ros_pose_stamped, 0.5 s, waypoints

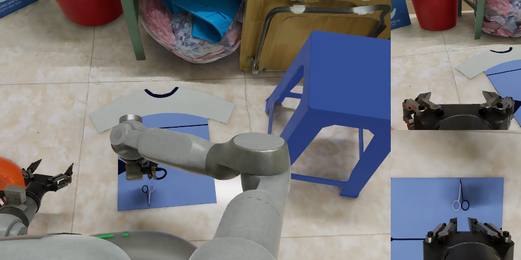R 401 -45 62, 0 0 -100, -5 100 0, 21. L 435 214 138, 82 -13 -56, -17 -99 -2, 97. Camera 24 -187 1167, 44 -2 -90, -4 -100 0
right_pose: {position: {x: 0.4006, y: -0.0447, z: 0.0617}, orientation: {x: 0.025, y: -1.000, z: 0.001, w: 0.000}}
right_gripper: {position: 0.0207}
left_pose: {position: {x: 0.4348, y: 0.2143, z: 0.1378}, orientation: {x: 0.879, y: -0.078, z: 0.469, w: 0.032}}
left_gripper: {position: 0.0966}

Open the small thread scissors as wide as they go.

right_pose: {position: {x: 0.3948, y: -0.0445, z: 0.0496}, orientation: {x: 0.026, y: -1.000, z: 0.002, w: 0.002}}
right_gripper: {position: 0.0203}
